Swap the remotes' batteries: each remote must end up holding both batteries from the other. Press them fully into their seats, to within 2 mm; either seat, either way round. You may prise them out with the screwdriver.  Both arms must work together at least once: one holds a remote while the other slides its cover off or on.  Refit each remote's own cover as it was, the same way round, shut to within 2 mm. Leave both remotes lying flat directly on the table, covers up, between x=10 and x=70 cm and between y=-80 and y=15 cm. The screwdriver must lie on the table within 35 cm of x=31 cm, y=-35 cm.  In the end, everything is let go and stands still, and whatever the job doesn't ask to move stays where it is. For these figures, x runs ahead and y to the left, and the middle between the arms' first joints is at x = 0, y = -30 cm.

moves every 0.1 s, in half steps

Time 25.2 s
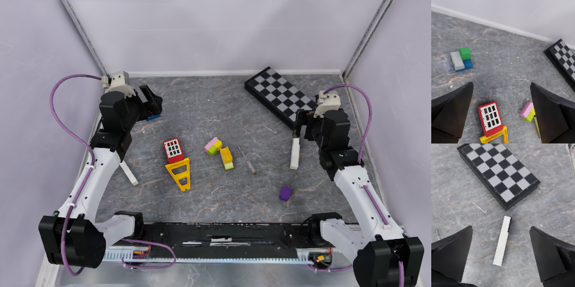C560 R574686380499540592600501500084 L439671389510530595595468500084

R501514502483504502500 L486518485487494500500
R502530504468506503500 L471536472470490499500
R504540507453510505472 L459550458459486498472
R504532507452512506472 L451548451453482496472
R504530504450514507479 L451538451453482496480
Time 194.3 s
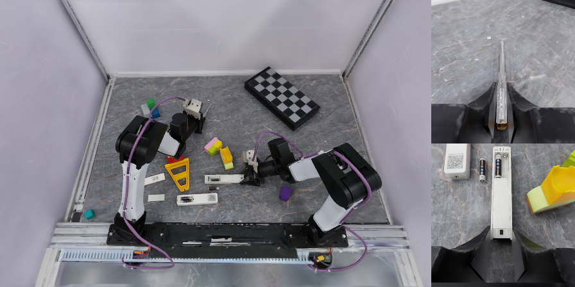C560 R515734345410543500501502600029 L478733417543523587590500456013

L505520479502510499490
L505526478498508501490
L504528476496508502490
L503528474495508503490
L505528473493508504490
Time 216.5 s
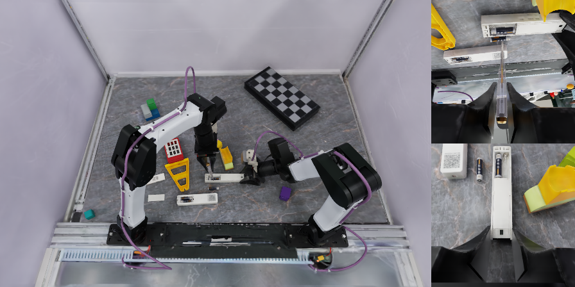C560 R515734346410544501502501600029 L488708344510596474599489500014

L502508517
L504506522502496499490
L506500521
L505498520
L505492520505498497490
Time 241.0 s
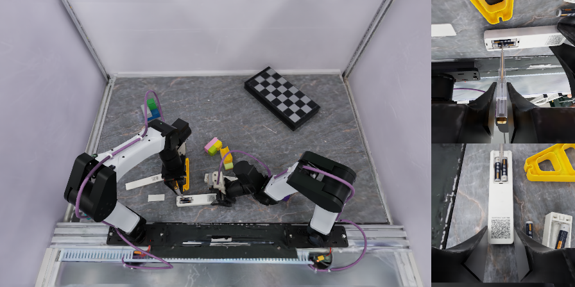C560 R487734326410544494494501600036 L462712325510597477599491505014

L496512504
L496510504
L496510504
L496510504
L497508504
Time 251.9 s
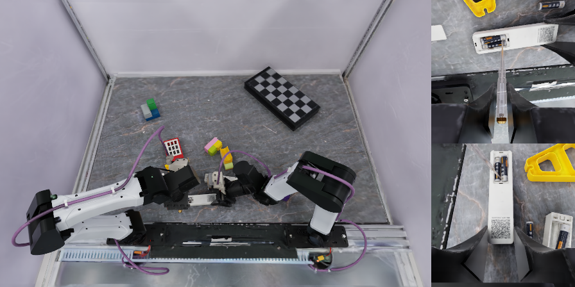C560 R487734326410544494494501600036 L467715313512595530599489495013

L496502504505492502490
L496500504503494501490
L506494499500496496490
L517488494496498488490
L517488494496498488490
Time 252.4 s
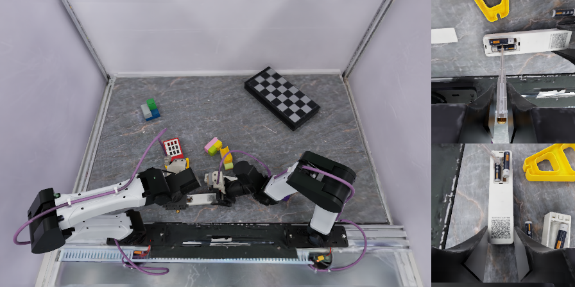C560 R487734326410544495495501600036 L464717315505595532600496498013

L515488495497498490490
L515488495497500490490
L516488496497500490490
L516490496497502490490
L516492496496502493490
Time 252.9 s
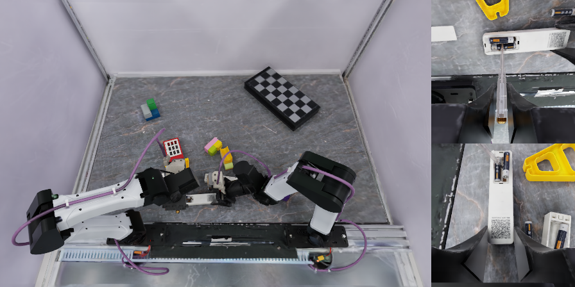C560 R487734326410544495495501600036 L464716314506595532600494499013

L514494497497502495490
L512494501
L511494504
L509494504
L506496504
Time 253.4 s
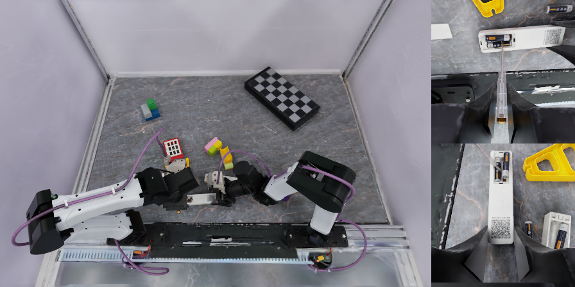C560 R487734326410544495495501600036 L465715314509595531600491499013

L504500503
hold
hold
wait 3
L499496498
L498492496
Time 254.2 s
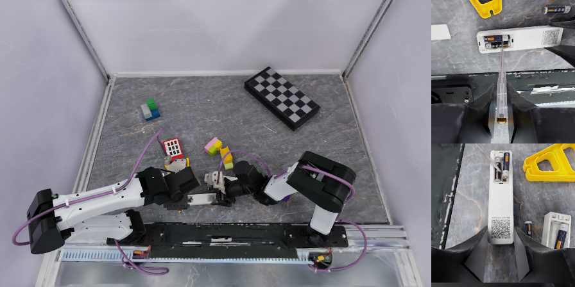C560 R487734326410544495495501600036 L466715314509595531600491499014

L498486492
L497484490
L493476481
L488470477
L485464474
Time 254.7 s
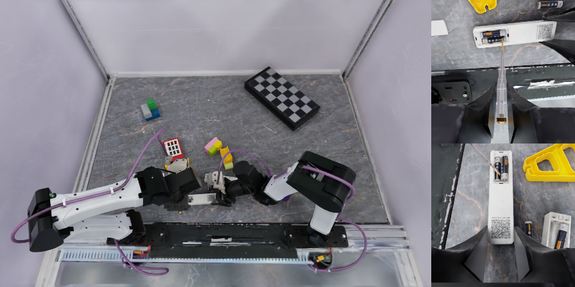C560 R487734326410544495495501600036 L467712312510595530599490497014

L482460473
L479472481
L479486488500494504490
L476492510487494504490
L477490525472496503490
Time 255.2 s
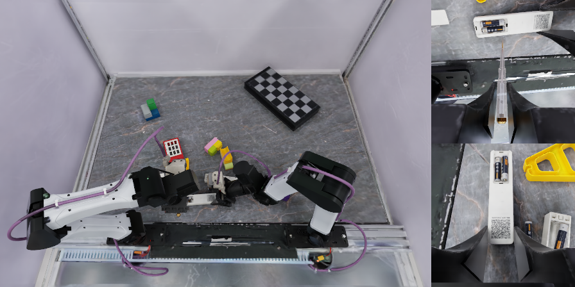C560 R487734326410544495494501600036 L466707310510595528599489500014

L479486535458498501490
L487486527449508501490
L491488513444518499490
L493488508440520496490
L492482506440520492490
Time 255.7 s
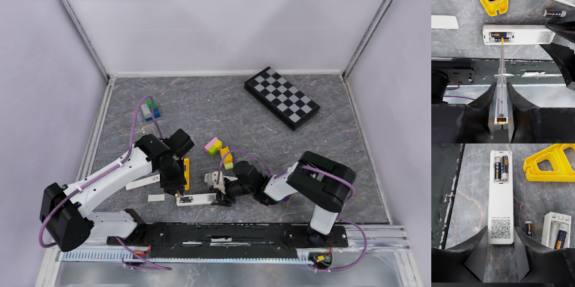C560 R487734326410544495494501600036 L464705322509600502599491509014

L491480504442518491490
L493482490455516491490
L494486474468514494490
L496486464479512495490
L497486468485508496490
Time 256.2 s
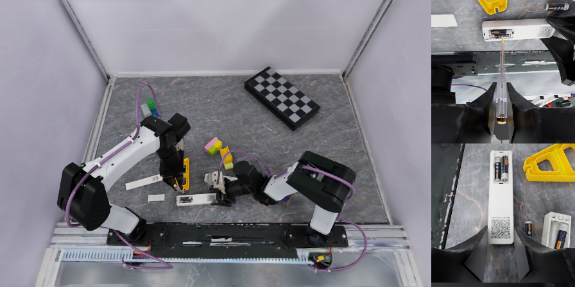C560 R487734326410544495494501600036 L463703325511598484599490506014

L498488474487506497490
L498500479490504498490
L497510481490502498490
L498518487493502499490
L496520488
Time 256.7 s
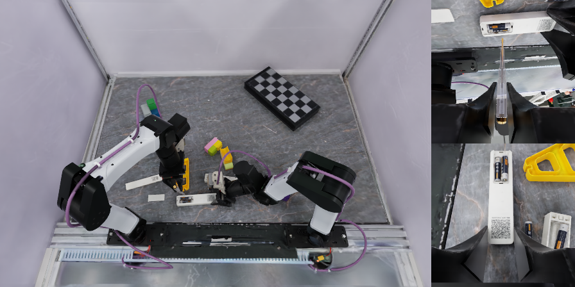C560 R487734326410544495494501600036 L463702324513597481599488505014

L496526488
L496530488
L497534490
L496536493
L496530493
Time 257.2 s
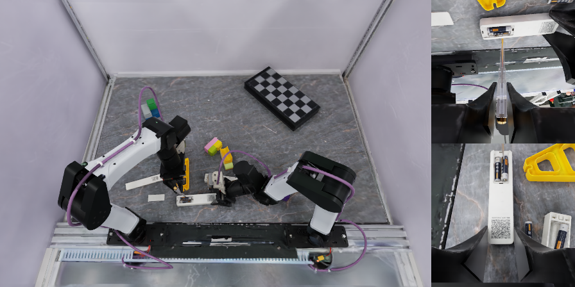C560 R487734326410544494494501600036 L463705324512597480599488504014

L496522493
L497518490
L497516490
L496516488
L495514489
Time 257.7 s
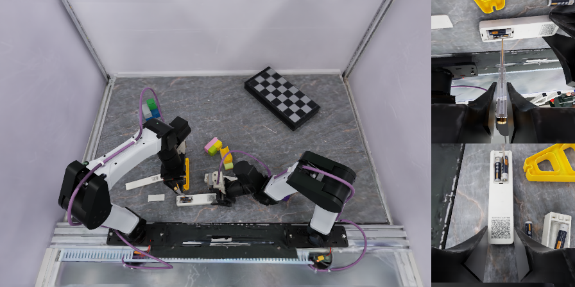C560 R487734326410544494494501600036 L463707324512597480599488504014

L495512489
L497506495
L501504497
hold
hold
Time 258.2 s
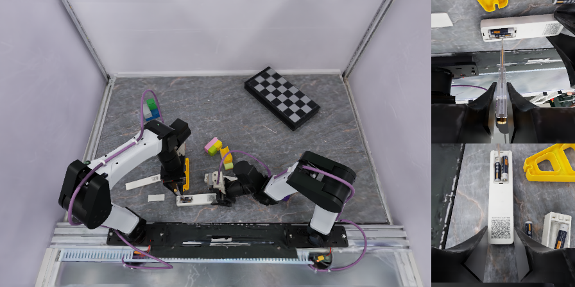C560 R487734326410544494494501600036 L463708323512597478599489504014

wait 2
L497502499496500500490
L497502499491500500490
L497504499487500500490
L497502499484502499490
L497498499488502499490
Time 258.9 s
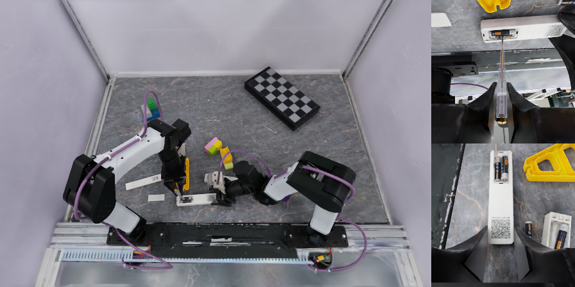C560 R487734326410544494494501600036 L463710323512595472599490505014

L499492498495502498490
L500488500
L501486502
L501486502
L499488503
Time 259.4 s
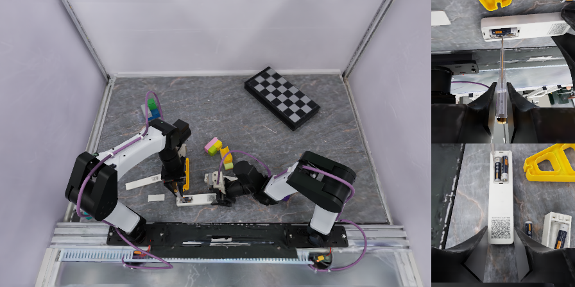C560 R487734326410544494494501600036 L463710322511595470599490505014

L500488504
L502492504
L502494504
L501496502
hold
hold
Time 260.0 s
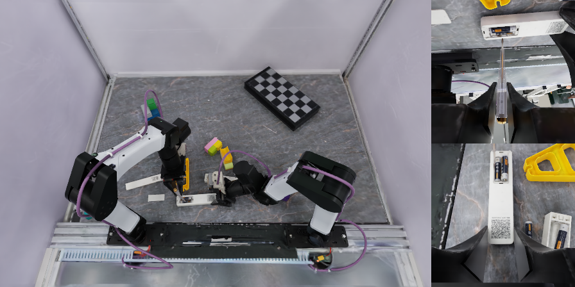C560 R487734326410544494494501600036 L463709323512595470599489505014

hold
hold
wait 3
L502504504498500501490
L504508504496500502490
L505512506493500504490
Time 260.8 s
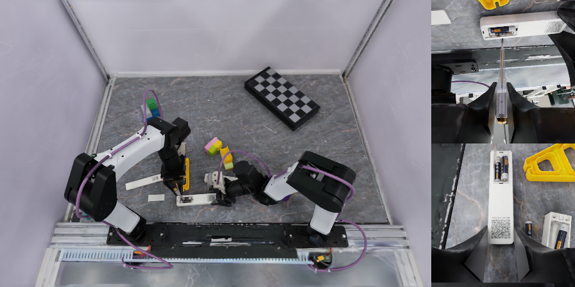C560 R487734326410544494494501600036 L463708323512595471599488505014

L505516506491500504490
L504520504488502508490
L502522504488502508490
L502520504490500507490
L502520504490500507490
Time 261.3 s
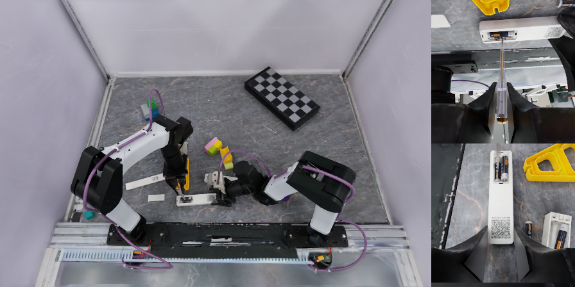C560 R487734326410544494494501600036 L464710324510594467599491505014

L501518502491500504490
L501514502493500504490
L500512500495500503490
L499512498495500503490
L499512498495500503490
L499512498495500503490
L500512500496500504490
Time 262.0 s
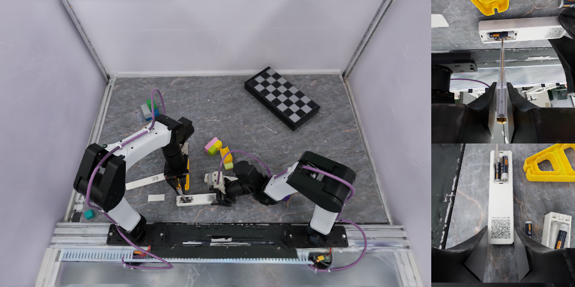C560 R487734326410544494494501600036 L464711324510593465599492505014

L498512501
L497508504
L497506504
L497506504
L497506504
L497506504
L497506504
L497506504
L497504504
L496504502
L496504502
L496504500
L497504499
L497504499
L496504500
L496504502
L496502502
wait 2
L493508499504502500490
L490512498506502499490
L487518497510502497490
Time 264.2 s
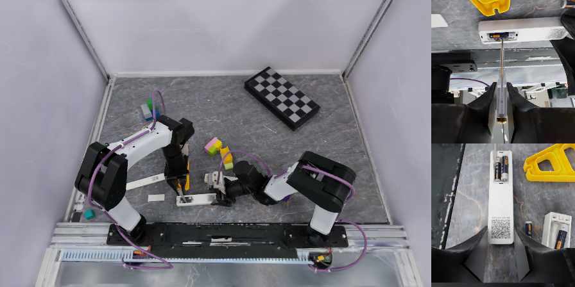C560 R487734326410544494494501600036 L464712324510593464599492506014

L486522498512504496490
L487522500508502498490
L487520500503490501490
L487518502500476504490
L490516503502492504490
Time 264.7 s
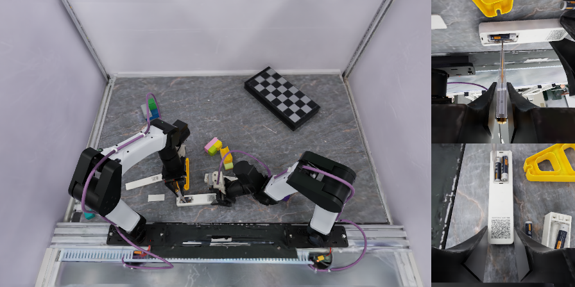C560 R487734326410544494494501600036 L463713323515593467599488511014

L493514504504512504490
L496514504506534504490
L496512506508544503490
L494512505504526504490
L489512505503502505490
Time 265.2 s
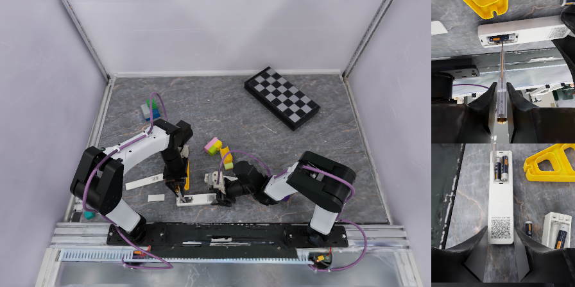C560 R487734326410544494494501600036 L463713323512594467599488501013

L487510506499480507490
L487510504499468507490
L490510503501486506490
L492510502504508504490
L493508504504514504490
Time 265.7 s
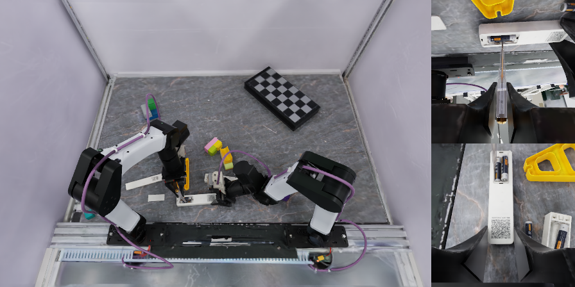C560 R487734326410544494494501600036 L463713323515593467599488510013

L491508504504512504490
L492508506503512505490
L492508506503510505490
L492508506504510507490
L492508506504510507490
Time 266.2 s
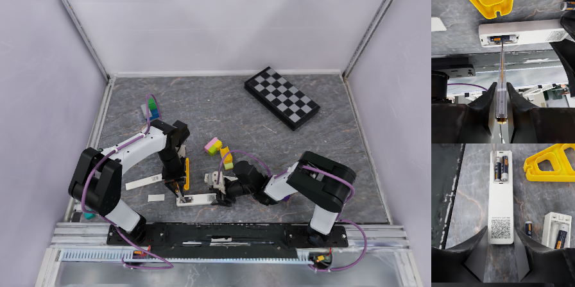C560 R487734326410544494494501600036 L463713323515593467599488509013

L492508506504510507490
L492508506504508507490
L492508506503508505490
L492508506503508505490
L492508506503508505490
L492508506503508505490
L492508506504508507490
L492508506504508507490
L492508506503508505490
L493506495512508505490
L495504485521506505490
L496502478530506505490
L497500472533502504490
L498500479522500505490
L496500479518498504490
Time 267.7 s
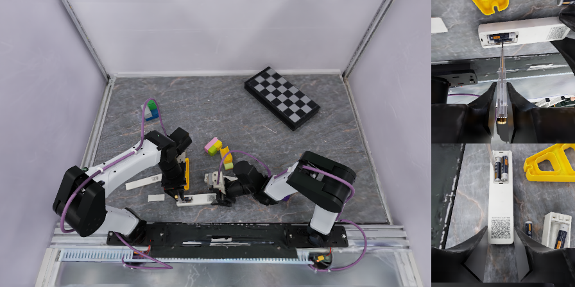C560 R487734326410544494494501600036 L463713320513598484599487503013

L496500479518498504490
L497500477522500505490
L496500475524500504490
L496500478518498504490
L496500479515498504490
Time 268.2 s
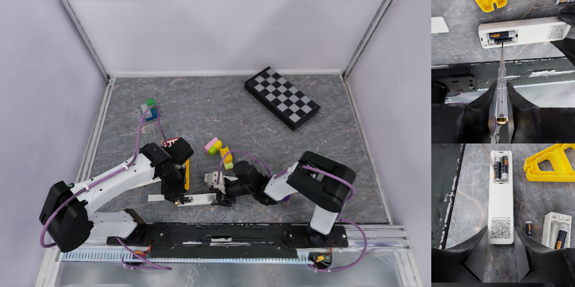C560 R487734326410544494494501600036 L464714317512599498599488501013

L496500478517498503490
L494498479515498504490
L494498483508498503490
L494498487
L496496488
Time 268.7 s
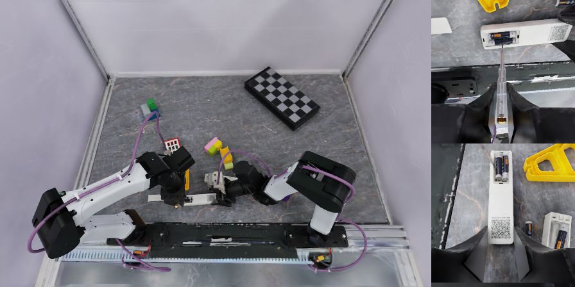C560 R487734326410544494494501600036 L463715315510599509599490500013

L498494487
L498494487
L498496487
L498496487
L498496487
L499494489
L500494491
L500496491
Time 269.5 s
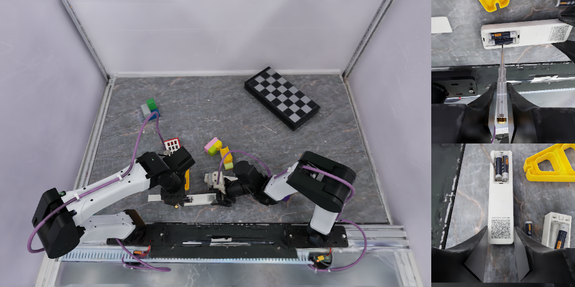C560 R487734326410544494494501600036 L463715315510599509600490501014

L500496491
L501496493
L501496493
L499496494
L499496494
L502496495
L503496496
L504496498
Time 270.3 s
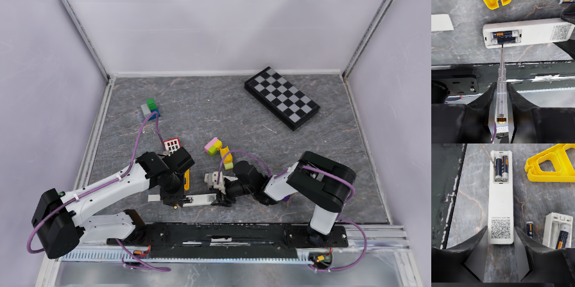C560 R487734326410544493493501600036 L463714314509599508600491501014

L504498498
L504498500
L504498500
L504498500
L504500500
L504500500
L504500500
L503492496
L498484492500500500490
L497470486
L494458483
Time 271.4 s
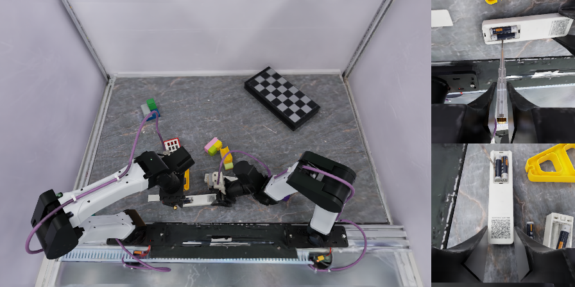C560 R487734325410544493493502600036 L463711313510599507600490500014

L490454480
L488452486
L493468499506494504490
L496482509508494503490
L490468516510494502490
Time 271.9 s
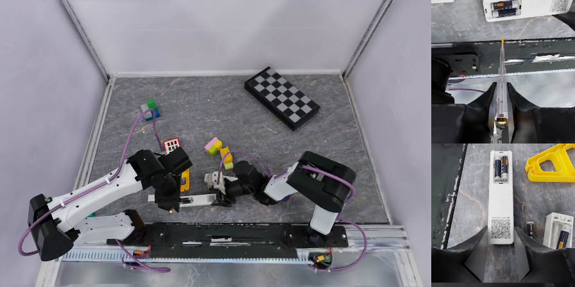C560 R487734325410544493493502600036 L461704308509600502600491499014

L486444521510494502490
R501498502500502500514 L493438553521504498490
R501498502500502500513 L498450581531514496490
R499498503501500502511 L498478604537522497490
R497496504 L500496616541528502490
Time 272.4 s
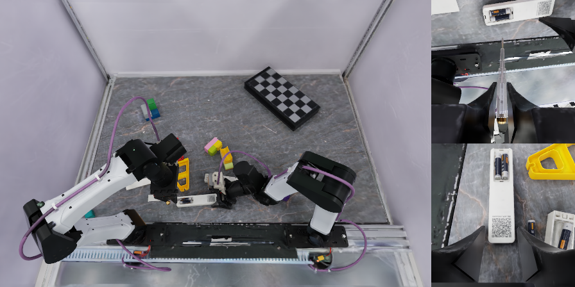C560 R488735325411545493494503600047 L461695314514599507599487495014

R497496504 L504500616543528501490
R497496504 L505500627547528501490
R499496503 L503496635553526503490
R499498503 L501494636553524503490
R511490504 L496494640555524506490
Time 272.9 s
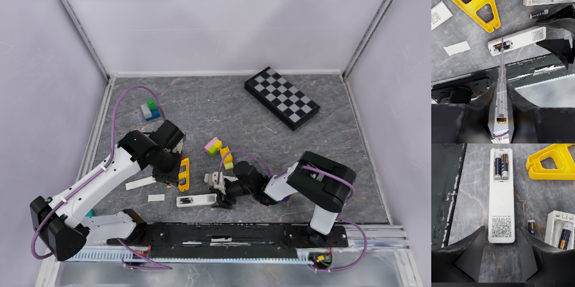C560 R488735325411545493494503600047 L461696328517597519596487477014

R524482504 L489492644556522510490
R531476505 L486490641555520513490
R532464502 L500488643555514508490
R524454499 L514486645553510503490
R517444498504494507500 L524484647550506497490
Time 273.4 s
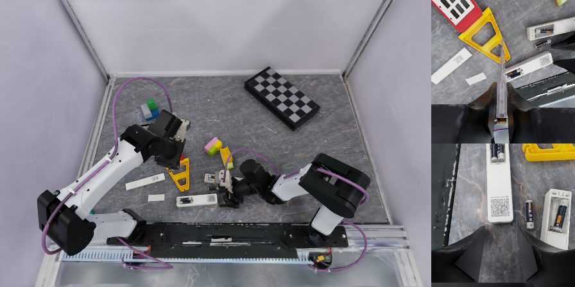C560 R495735326413549496498505600047 L460698342519593532593493464014

R506428499507492510500 L532484649548502494490
R495414503510490515500 L538482649547500490490
R485400505512488521500 L545480648547498486490
R478408509513488522500 L534478622541496488490
R468418512514488524500 L534480622542496486490
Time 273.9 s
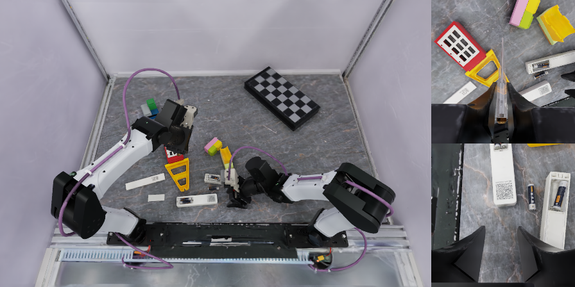C560 R502731324417555496501509600047 L467700360525587543592494461014

R459424512515486526500 L536482625544498485490
R453424514516486528500 L539486637546498484490
R451420518518486531500 L530486619540496487490
R447418520519486533500 L528488620542496486490
R452422520518488531500 L528488624546496484490
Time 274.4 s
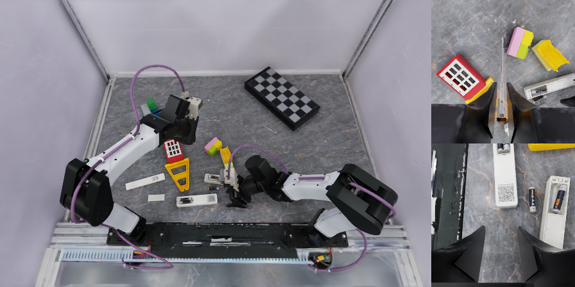C560 R500728325415553494498508600047 L473703374532579552590492458014

R462440514515492526500 L529496635547496483490
R478462509511494517500 L521498615541496488490
R507482519506502508507 L515506611543496488490
R533492530502510504507 L513510612547496486490
R553496543501518502505 L511520622550496484490
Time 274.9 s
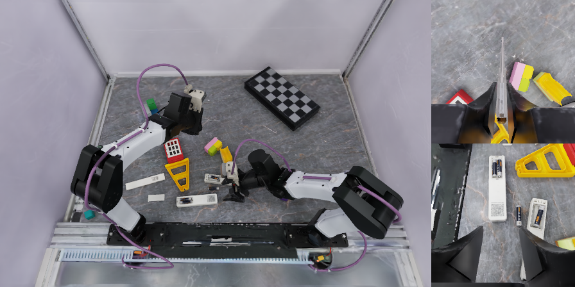C560 R498721328410544495496502600053 L478707387538569561589491456014

R546506526499514498500 L506516602544496489490
R556522514494512492500 L503516599547496488490
R563534511490512489500 L501510600554496487490
R575538516487516488500 L500516607559496484490
R580538521487518488500 L492534605560496486490
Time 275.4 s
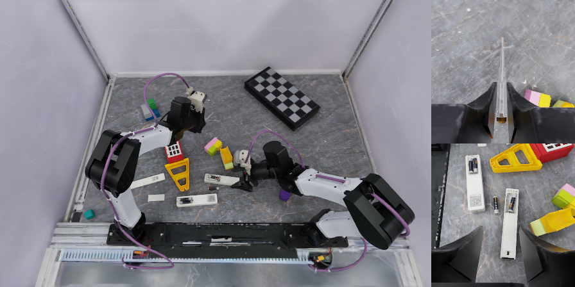C560 R506716339409540508507497600053 L480718400543557570588492453014

R571540512487514488500 L487534596561496488490
R563542505486512489500 L487518587563496487490
R547544492486506489500 L487488573557494489490
R529558481484502490500 L489474559548494489490
R512566474485500492500 L489470546540492491490
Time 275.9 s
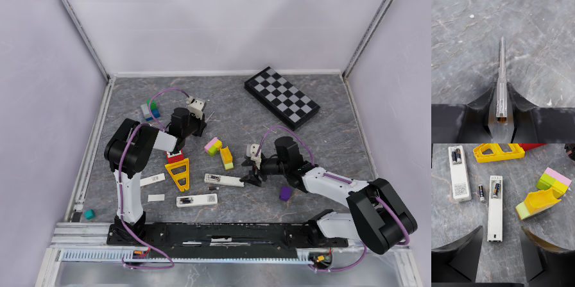C560 R514717345410540515515497599053 L480732409547542578586496449014

R506574472485500492500 L487480538532492493490
R505566478487500491500 L483490529525490496490
R504544482490502494500 L479496521521490498490
R504530485493502495500 L478492522521490498490
R504528482493502495500 L478492522521490496490
